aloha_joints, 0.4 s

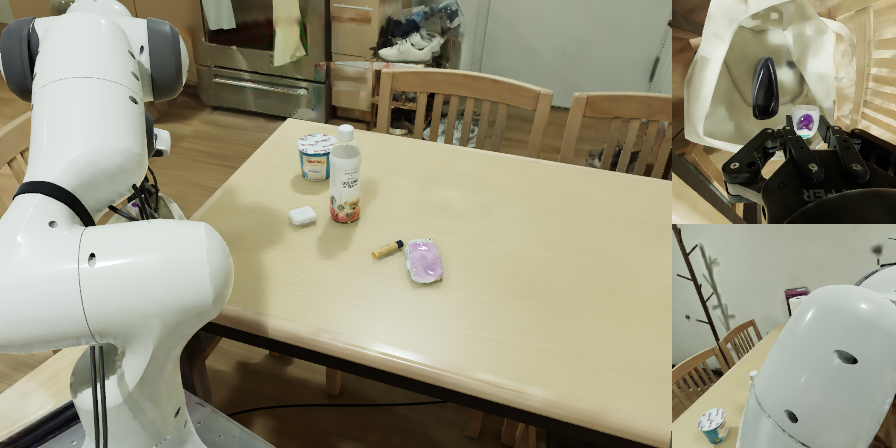R joints 45 56 7 -87 -5 157 56, 469 592 -34, 12 22 -97, 2 97 22, 38. Camera -225 -425 732, 67 45 -58, 56 -83 0
[0.793, 0.985, 0.114, -1.517, -0.088, 2.746, 0.973, 0.43]

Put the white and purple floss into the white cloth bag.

[0.811, 1.070, 0.098, -1.400, -0.096, 2.751, 0.981, 0.00]
